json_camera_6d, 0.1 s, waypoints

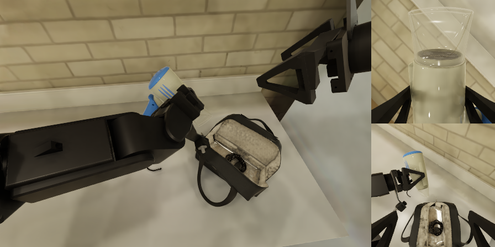R 155 -95 282, -61 -4 79, 65 -59 48, 99. L -10 -60 430, 18 -54 82, -68 54 50, 68. Base. Camera 569, 0 -63 -78
{"right": {"position": [0.155, -0.095, 0.282], "rotation": [-0.446, -0.809, -0.382, 0.654, -0.587, 0.478], "gripper": 0.099}, "left": {"position": [-0.010, -0.060, 0.430], "rotation": [0.709, 0.652, 0.269, -0.682, 0.536, 0.498], "gripper": 0.068}, "base": [0.000, 0.000, 0.000]}

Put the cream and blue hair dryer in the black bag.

{"right": {"position": [0.155, -0.094, 0.280], "rotation": [-0.445, -0.808, -0.385, 0.654, -0.587, 0.477], "gripper": 0.100}, "left": {"position": [0.020, -0.062, 0.419], "rotation": [0.580, 0.731, 0.360, -0.743, 0.294, 0.601], "gripper": 0.027}, "base": [0.000, 0.000, -0.001]}
